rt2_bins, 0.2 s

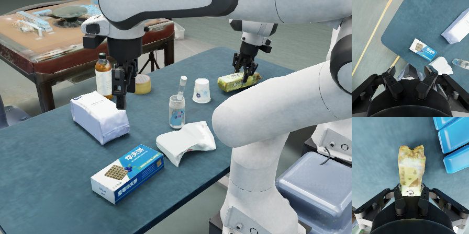R 477 -347 57, 9 23 -97, -96 28 -3, 49. L 256 427 332, 0 5 -100, 61 -79 -4, 85. Camera -386 902 758, 61 -60 -52, -71 -71 0

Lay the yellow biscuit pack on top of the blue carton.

0 128 128 137 129 128 128 229 127 138 132 123 127 132 0
